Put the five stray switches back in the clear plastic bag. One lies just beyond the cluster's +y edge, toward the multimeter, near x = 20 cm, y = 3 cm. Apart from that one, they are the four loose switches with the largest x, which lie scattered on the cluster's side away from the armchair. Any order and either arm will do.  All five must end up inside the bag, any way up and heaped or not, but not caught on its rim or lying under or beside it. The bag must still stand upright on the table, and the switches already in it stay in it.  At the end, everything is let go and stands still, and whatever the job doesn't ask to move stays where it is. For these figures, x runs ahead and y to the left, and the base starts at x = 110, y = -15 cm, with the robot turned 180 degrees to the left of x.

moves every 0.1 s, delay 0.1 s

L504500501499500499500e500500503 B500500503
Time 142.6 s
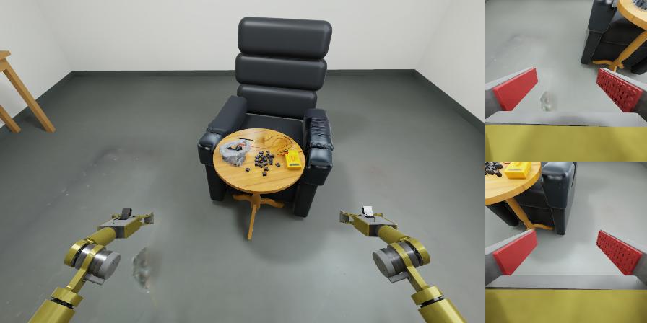C545 R607700378503566575600499497085e608645236 L397701380501566575600499499085e390645238 E500545

L516501503497500495500e501500510
L532500506495499491500e501499520
L546497508492499489500e501498530
L559495507488501487500e502496540
L568490503486502486500e503492546
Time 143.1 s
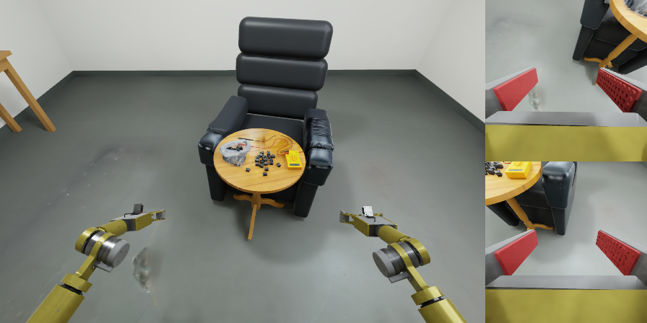C545 R607700378503566575600499497084e608645236 L409701381508571569599488500084e390645245 E500545

L572485496484503488500e504489550
L571482487482505491500e504484553
L564478479481506495500e504480554
L553475470480506499500e504475553
L539473465481506503500e504472551
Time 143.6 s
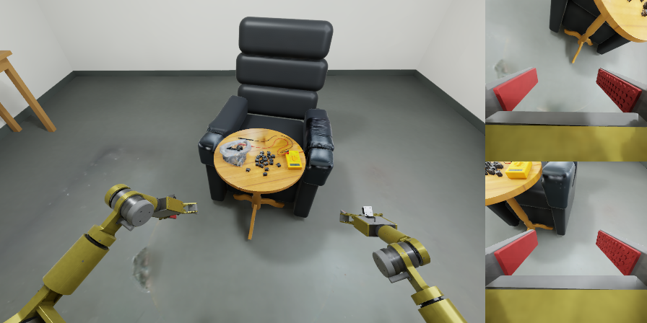C545 R607700378503566575600499497084e608645236 L447694373527589538595470502084e392637273 E500545

L523472463483506508500e504470547
L508472463485505511500e505469542
L496472467487505512500e505469537
L488474472489504513500e504471531
L485477479492502513500e504475525
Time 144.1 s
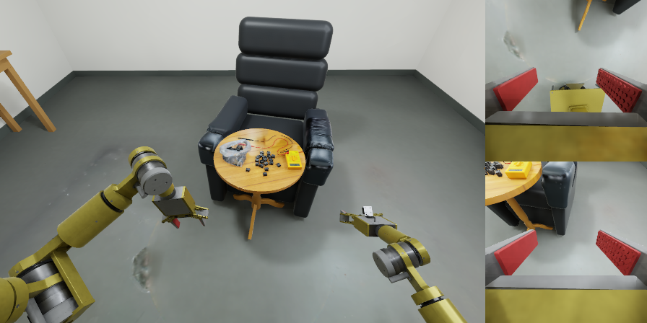C545 R607700378503566575600499497084e608645236 L453681353513599507599487500084e394622295 E500545

L486481485495501510500e503481517
L491488492497501506500e501489509
L497495497e500496503
hold
hold
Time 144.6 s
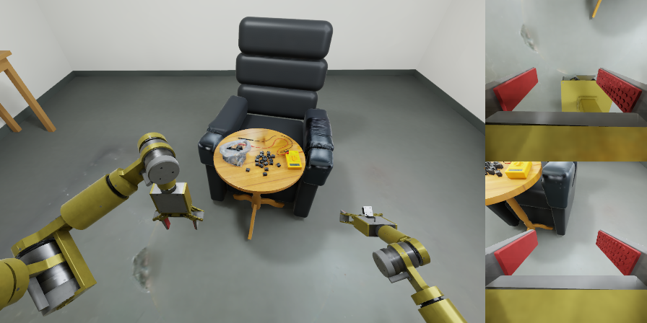C545 R607700378503566575600499497084e608645236 L449675348500600500600500498084e396615303 E500545

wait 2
B504497500
B508494500
B512492500
B515490500
B516489500
B516489500
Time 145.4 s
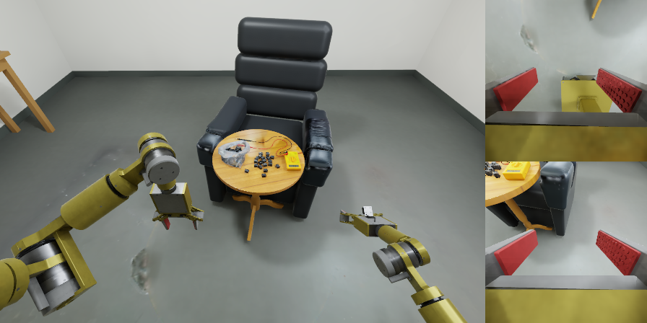C544 R609698381503566575600499497084e610643238 L450673349500600500600500499084e398613304 E500545

B516489500
B516489500
B516489500
B516489500
B516489500
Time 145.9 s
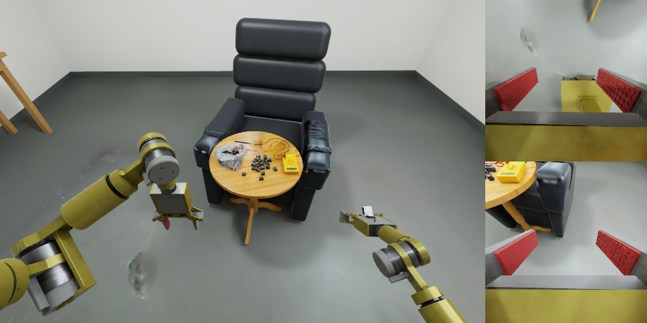C545 R609699380502566575600499499084e613645238 L452674346500600500600500501084e400614300 E500545

B516489500
B516488500
B516488500
B516488500
B516489500
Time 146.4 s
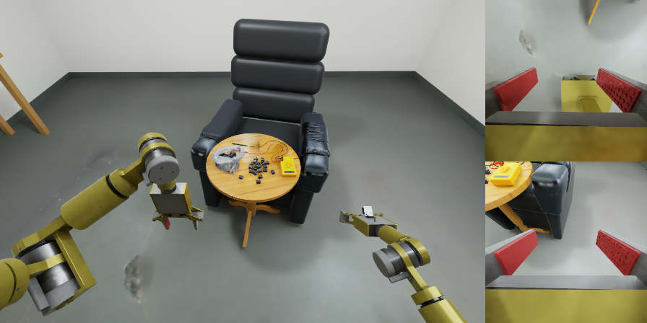C545 R610694379503566575600499497084e611640236 L452669347500600500600500499084e399609301 E500545

B516489500
B516489500
B516489500
B516489500
B516489500
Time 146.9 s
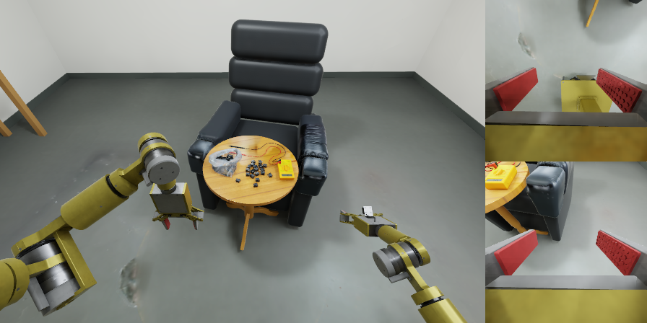C544 R607696378502566575600499498084e609641235 L449671345500600500600500500084e397611299 E500545

B516489500
B516489500
B516489500
B516489500
B516489500
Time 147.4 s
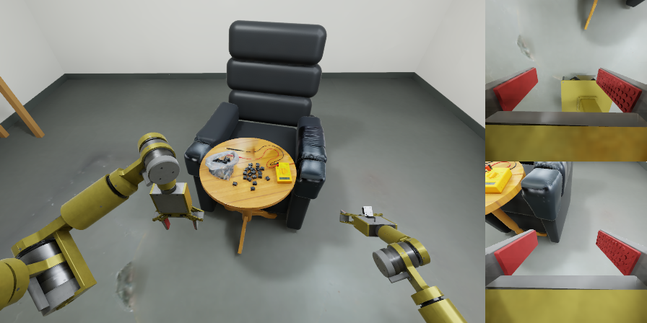C545 R609698379503566575600499498084e611643237 L451673347500600500600500500084e399613301 E500545

B515489500
B515488500
B516488500
B516489500
B516489500
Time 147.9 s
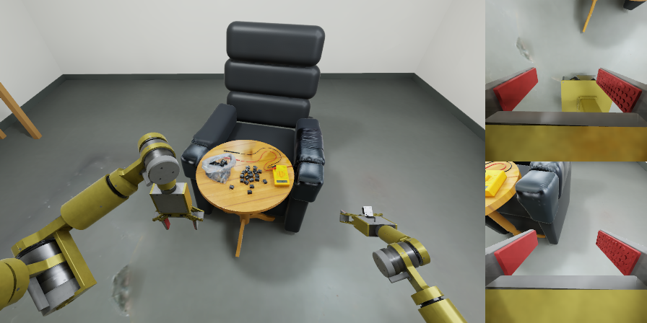C544 R607695382502566575600499498084e610641240 L449670349500600500600500500084e397610303 E500545

B516489500
B516489500
B516489500
B516489500
B516489500
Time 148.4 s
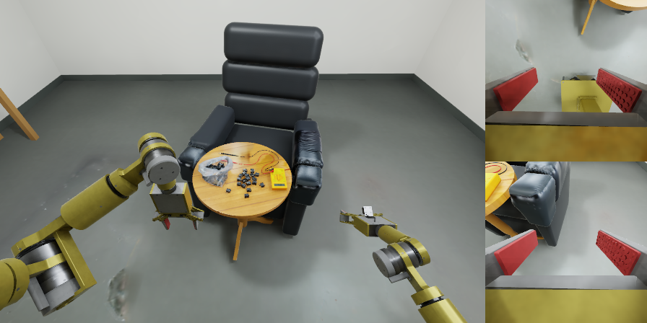C545 R606700379503566575600499497084e607646237 L447675348500600500600500499084e395615302 E500545

B516489500
B516488500
B516488500
B516488500
B516489500
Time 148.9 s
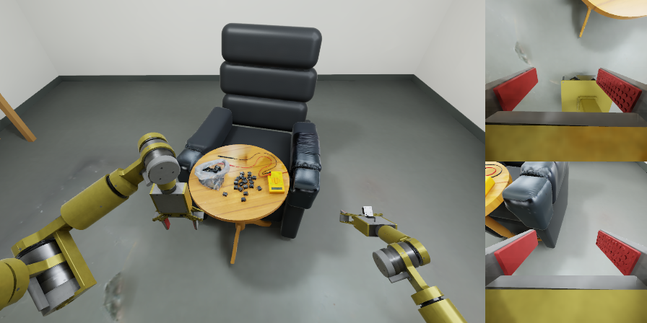C544 R608697379504566575600499496084e608642237 L449672349500600500600500498084e396612304 E500545

B516489500
B516489500
B516489500
B516489500
B516489500
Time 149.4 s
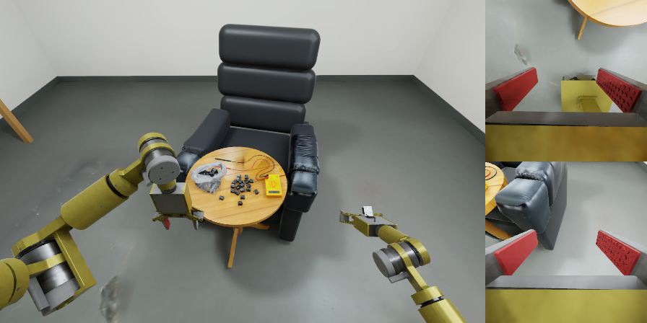C544 R609697381502566575600499498084e612643239 L451672348500600500600500500084e399613302 E500545

B516489500
B516489500
B516489500
B516489500
B516489500
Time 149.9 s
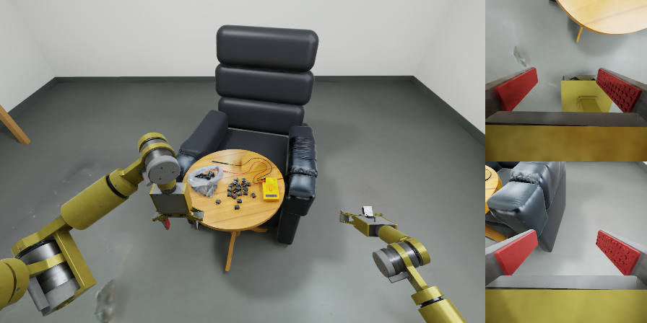C544 R609700381503566575600499497084e611645238 L451675349500600500600500499084e398615303 E500545

B516489500
B516489500
B516488500
B516488500
B516488500
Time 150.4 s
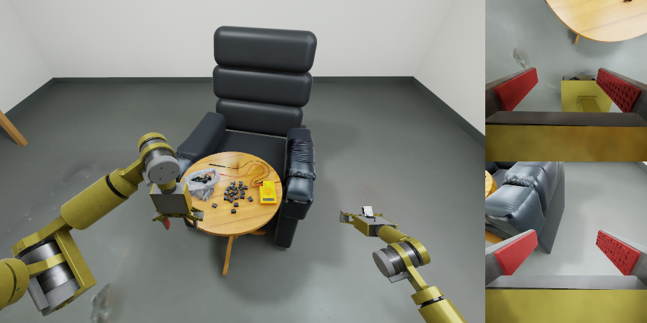C544 R610697381503566575600499497084e612642238 L452672349500600500600500499084e399612303 E500545

B516489500
B516489500
B516489500
B516489500
B516489500
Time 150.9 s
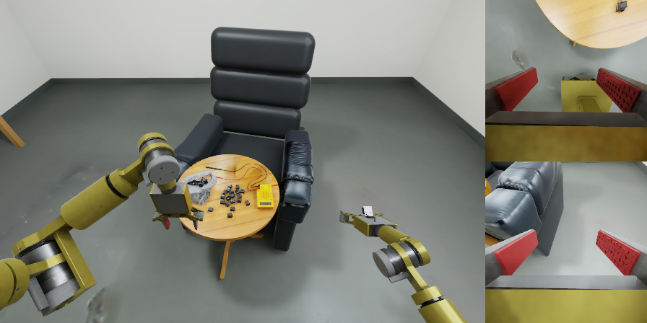C545 R612695377503566575600499497084e613641235 L454670346500600500600500499084e401611301 E500545

B516489500
B515489500
B515489500
B516489500
B516489500
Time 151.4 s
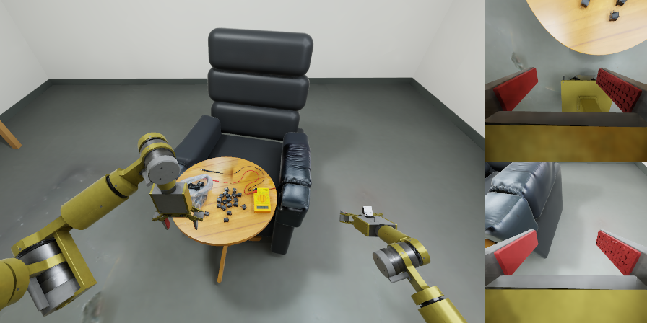C544 R608700382502566575600499498084e611646240 L451675349500600500600500500084e398615304 E500545

B516489500
B516488500
B516488500
B516489500
B516489500
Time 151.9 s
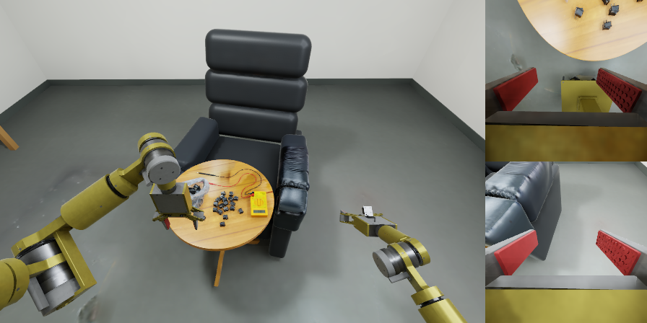C545 R609697379503566575600499497084e609642236 L450672348500600500600500499084e398612303 E500545

B516489500
B516489500
B516489500
B516489500
B516489500
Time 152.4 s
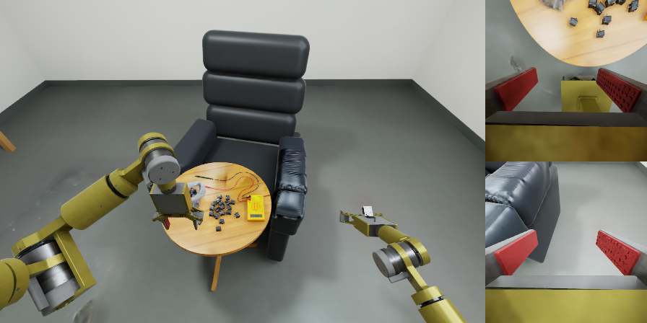C544 R610696377503566575600499498084e612641235 L452671345500600500600500500084e400611299 E500545

B516489500
B516489500
B516488500
B516488500
B516488500
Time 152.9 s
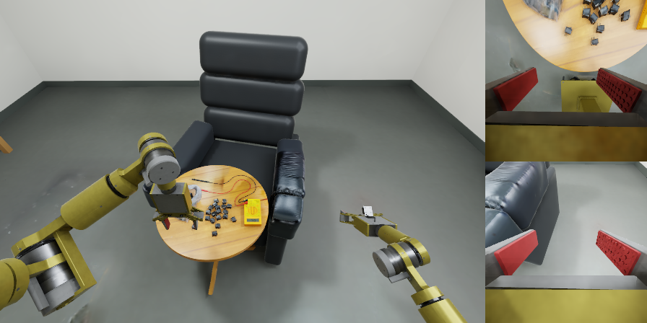C544 R609698378503566575600499497084e610643236 L451673347500600500600500499084e398613302 E500545

B516489500
B516489500
B516489500
B516489500
B516489500
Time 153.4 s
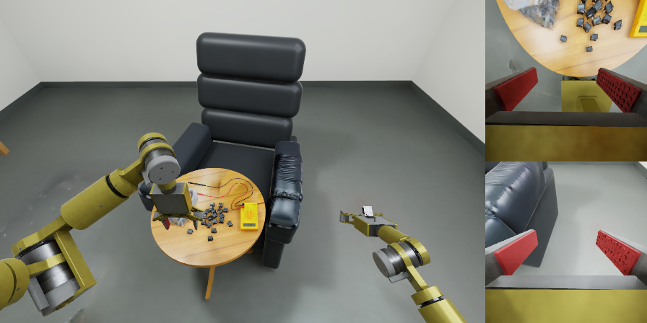C544 R608698378504566575600499496084e608643235 L450673348500600500600500498084e397613303 E500545

B516489500
B516489500
B516489500
B516489500
B516489500
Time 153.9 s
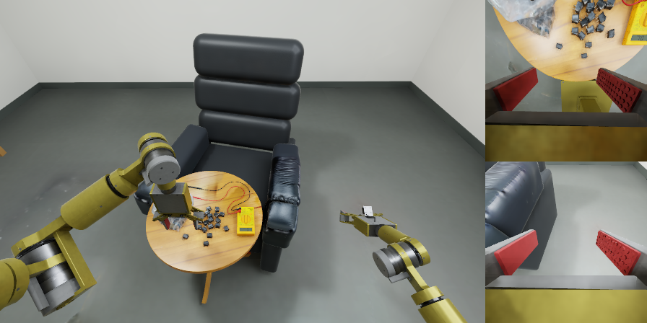C545 R609697381503566575600499498084e611643239 L451672349500600500600500500084e399612303 E500545

B516489500
B516489500
B516489500
B516488500
B516488500
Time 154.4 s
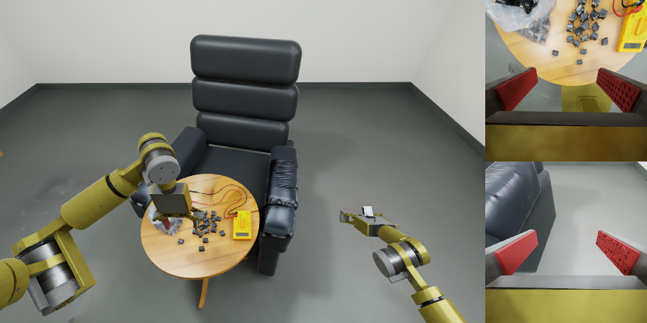C544 R609700374503566575600499497084e611646232 L451675342500600500600500499084e399615297 E500545

B516488500
B516489500
B516489500
B516489500
B515489500
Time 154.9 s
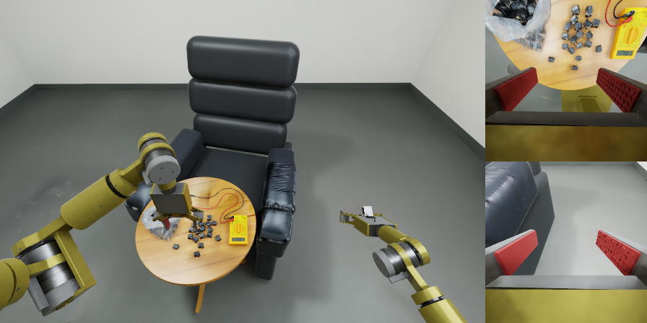C545 R606701375504566575600499496084e605647233 L448676346500600500600500498084e394616301 E500545

B511492500
B507495500
hold
hold
hold
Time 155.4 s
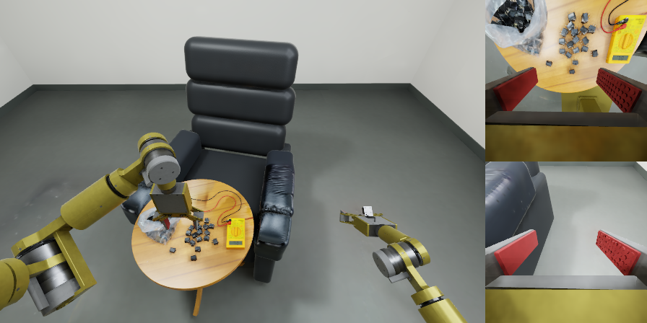C544 R607698379503566575600499497084e608644237 L449673348500600500600500499084e397615302 E500545

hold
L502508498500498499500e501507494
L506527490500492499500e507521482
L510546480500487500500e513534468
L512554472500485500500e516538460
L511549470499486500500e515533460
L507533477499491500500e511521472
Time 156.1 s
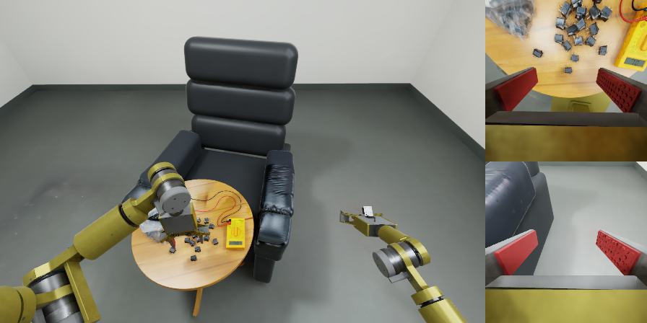C544 R607698379503566575600499497084e608644237 L453691340500600501598500518084e401625291 E500545

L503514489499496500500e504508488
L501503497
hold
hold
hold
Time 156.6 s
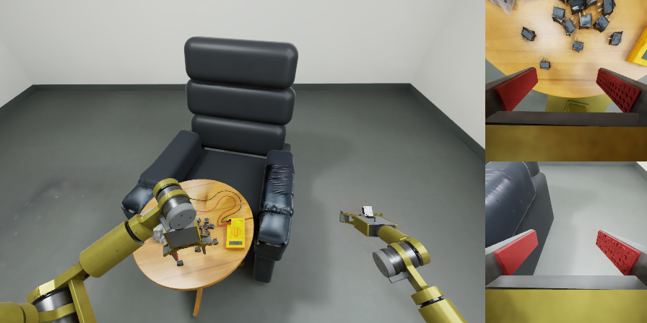C544 R607698379503566575600499497084e608644237 L454697336500600500597500524084e404630284 E500545

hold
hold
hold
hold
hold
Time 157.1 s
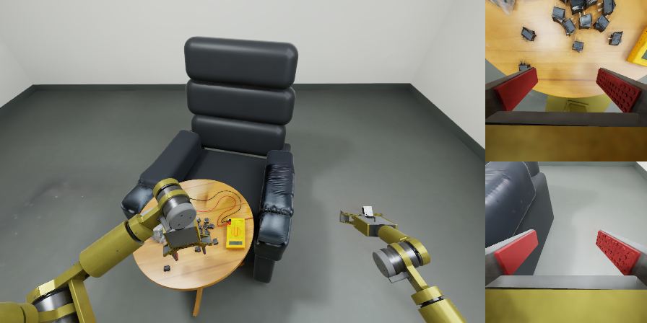C544 R607698379503566575600499497084e608644237 L454697336500600500597500524084e404630284 E500545

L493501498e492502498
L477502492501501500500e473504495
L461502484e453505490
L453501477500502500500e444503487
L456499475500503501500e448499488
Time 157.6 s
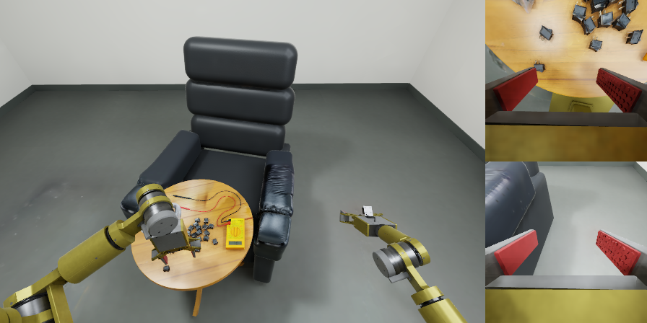C544 R607698379503566575600499497084e608644237 L443698332501600501597499523084e392631282 E500545

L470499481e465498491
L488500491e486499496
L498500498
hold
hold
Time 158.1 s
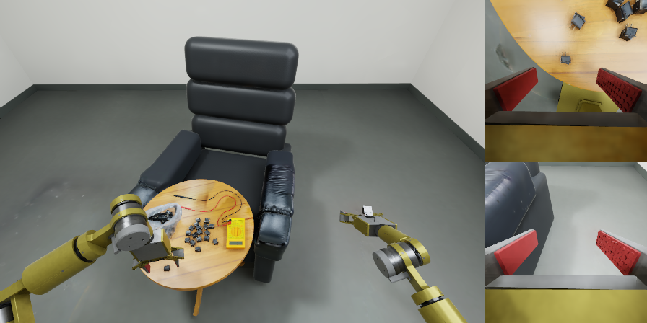C544 R607698379503566575600499497084e608644237 L433698326500600501598500521084e378631279 E500545

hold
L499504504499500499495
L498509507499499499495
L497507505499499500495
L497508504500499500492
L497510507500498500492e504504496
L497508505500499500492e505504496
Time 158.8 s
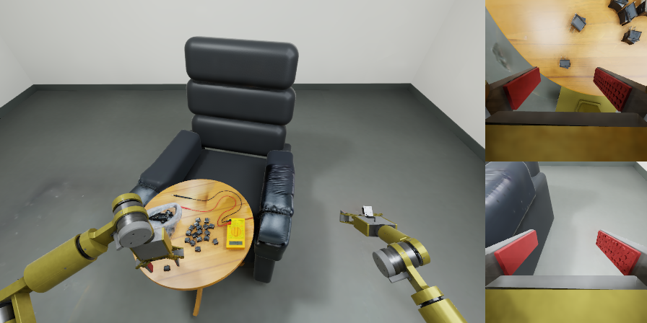C544 R607698379503566575600499497084e608644237 L433700327501600500597499522078e378631279 E500545

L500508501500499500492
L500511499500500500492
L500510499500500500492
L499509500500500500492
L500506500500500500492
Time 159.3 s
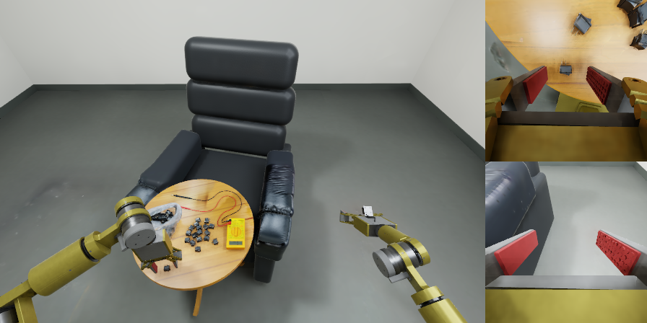C544 R607698379503566575600499497084e608644237 L433706329501600500597499524060e379632277 E500545

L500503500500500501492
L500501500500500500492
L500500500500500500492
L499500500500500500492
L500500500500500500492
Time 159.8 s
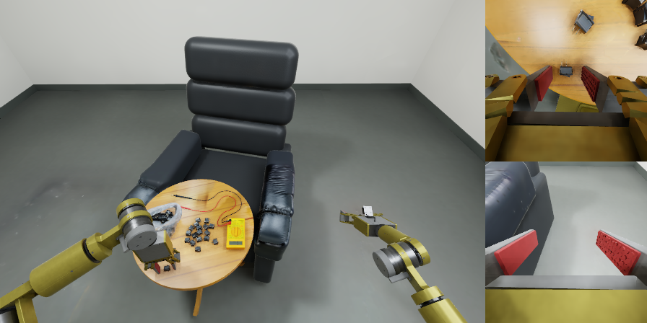C544 R607698379503566575600499497084e608644237 L432707329501600500597499524044e379633277 E500545

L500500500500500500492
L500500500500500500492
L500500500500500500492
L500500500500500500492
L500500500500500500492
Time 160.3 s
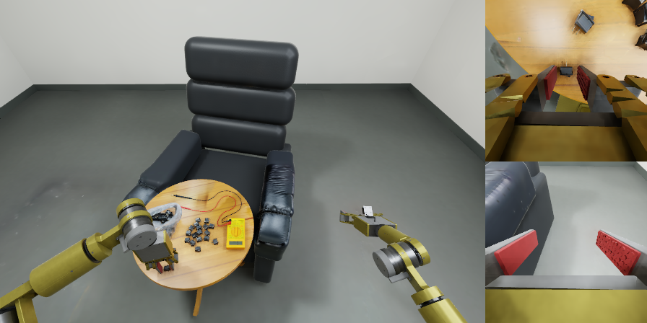C544 R607698379503566575600499497084e608644237 L432707329501600500597500524032e379633277 E500545

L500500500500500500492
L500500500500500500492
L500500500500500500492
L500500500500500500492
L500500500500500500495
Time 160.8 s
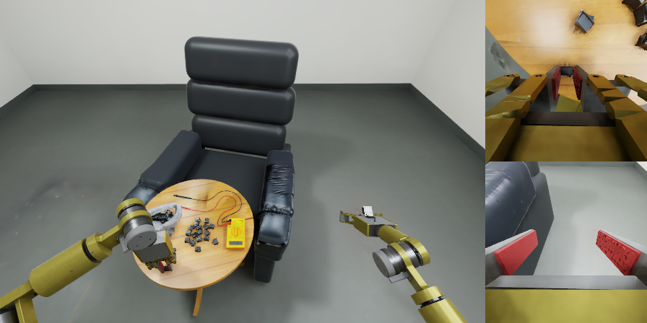C544 R607698379503566575600499497084e608644237 L432707329501600500597500524019e379633277 E500545

L500500500500500500495
L500496500500500500506
L500492500
L500489500
L500487501
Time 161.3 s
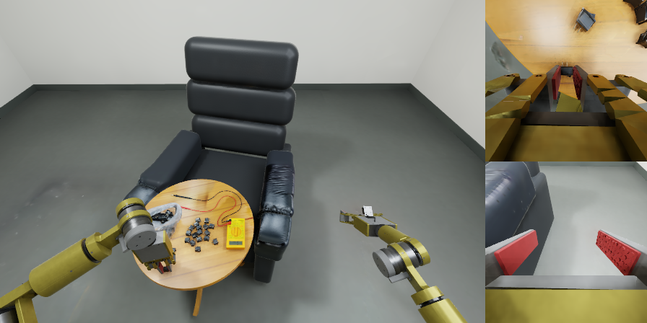C544 R607698379503566575600499497084e608644237 L432706328500600499597500524019e379632277 E500545

L500486501
L500485501
L500485500
L501485500e505500502
L501486501e506500503
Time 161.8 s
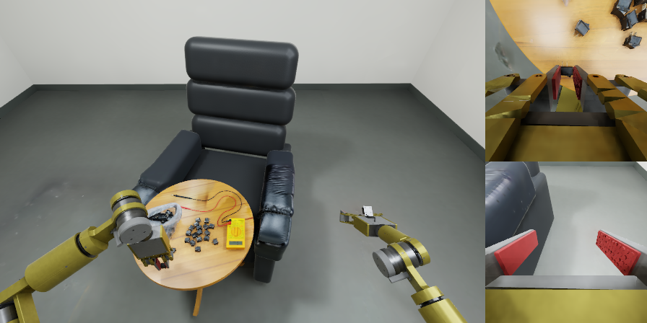C544 R607698379503566575600499497084e608644237 L432698328500600499597500524019e379631279 E500545

L501488501
L500493501
L500498500
hold
hold
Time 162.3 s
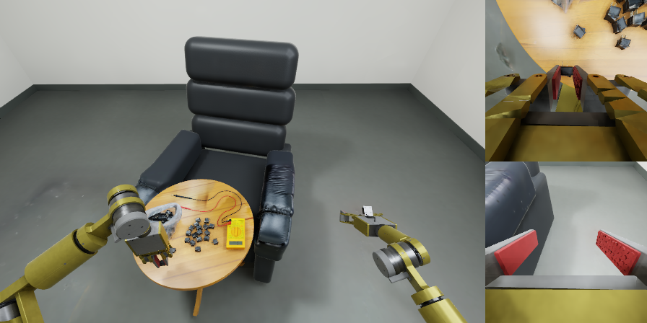C544 R607698379503566575600499497084e608644237 L432694328500600499597500524019e381631280 E500545

hold
L499499508501499500500e503499503
L495495528503494501500e509497508
L489490552506489501500e518494514
L484487568507485501500e524491518
L479485572507483501500e531488522
L478484567505483500500e535485523
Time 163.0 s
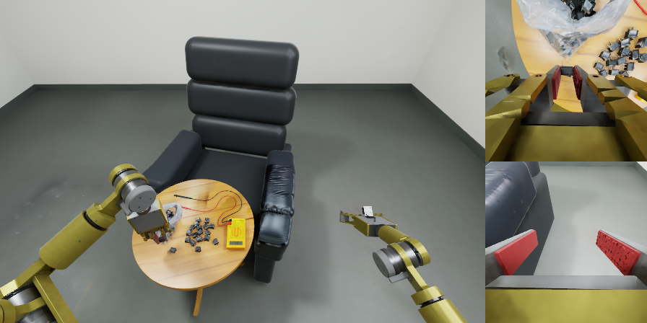C544 R607698379503566575600499497084e608644237 L426690352498600508591499541019e389628286 E500545

L481488554502483499500e538481523
L489494539499486498500e540478522
L499500524496490498500e540477519
L508503511494493497500e536476516
L515505502494496497500e531479512
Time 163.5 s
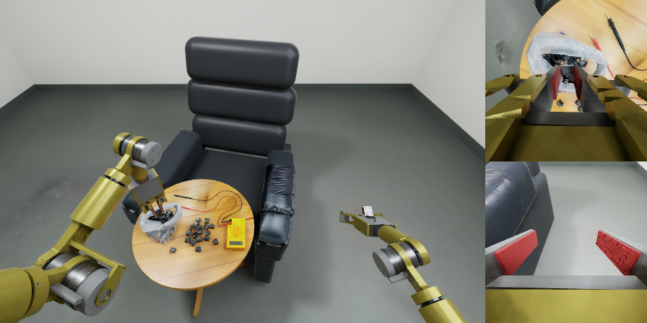C544 R607698379503566575600499497084e608644237 L419687374497600506578498562019e408619296 E500545

L517505498495499497500e524483508
L513503497496500498500e514489505
L506500499e505495503
hold
hold
